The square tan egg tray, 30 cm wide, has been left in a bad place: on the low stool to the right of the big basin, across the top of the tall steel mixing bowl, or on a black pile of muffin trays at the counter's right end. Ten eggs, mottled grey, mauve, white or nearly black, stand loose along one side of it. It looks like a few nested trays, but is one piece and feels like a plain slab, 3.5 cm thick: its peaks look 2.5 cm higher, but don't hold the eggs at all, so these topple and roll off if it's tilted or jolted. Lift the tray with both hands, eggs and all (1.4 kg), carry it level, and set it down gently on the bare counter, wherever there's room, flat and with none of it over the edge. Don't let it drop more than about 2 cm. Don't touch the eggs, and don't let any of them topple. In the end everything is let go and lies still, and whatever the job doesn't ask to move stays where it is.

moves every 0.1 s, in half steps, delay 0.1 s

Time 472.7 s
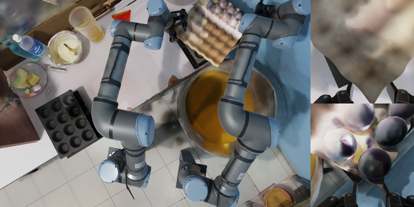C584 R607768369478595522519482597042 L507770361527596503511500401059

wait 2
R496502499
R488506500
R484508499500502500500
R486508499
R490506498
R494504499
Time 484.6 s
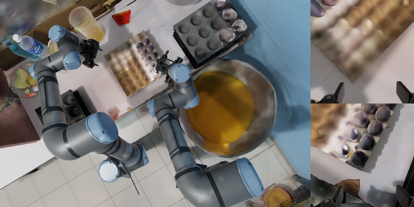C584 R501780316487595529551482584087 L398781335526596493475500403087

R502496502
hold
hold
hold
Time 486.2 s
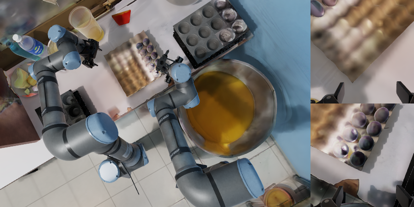C584 R501780317487595529551482584087 L398781335526596493475500403087

done
